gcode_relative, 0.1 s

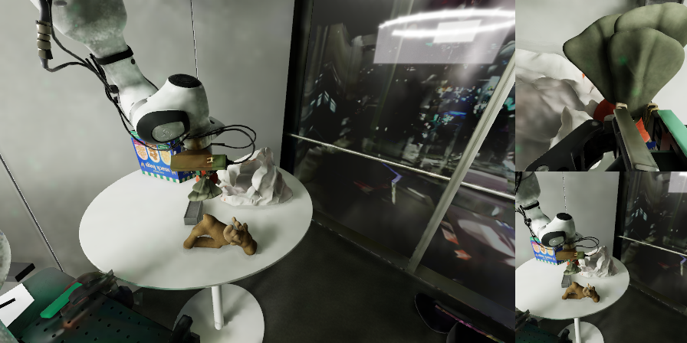R 561 96 159, 36 21 -91, -49 87 0, 17. Camera 35 -314 500, 83 33 -44, 39 -92 4

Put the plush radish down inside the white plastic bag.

G91 G1 X11.2 Y-6.1 Z-0.5 A-0.1 B0.3 C-4.7 S0.0
